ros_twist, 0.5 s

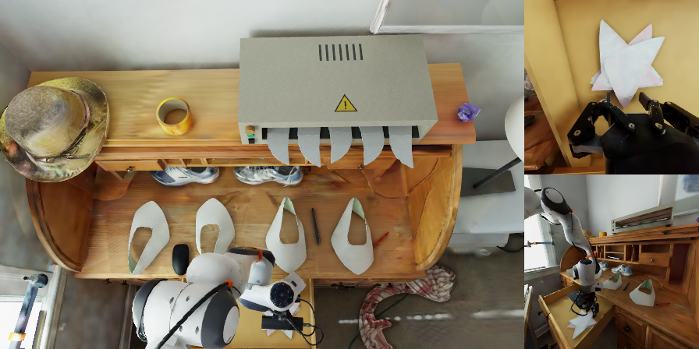R 364 -174 28, -1 -1 -100, -9 100 -1, 67. Camera 335 -145 1435, 34 8 -94, 16 -99 -2

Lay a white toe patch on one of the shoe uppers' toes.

twist: {linear: {x: 0.000, y: -0.001, z: 0.000}, angular: {x: 0.01, y: 0.01, z: 0.00}}
gripper: {position: 0.024}
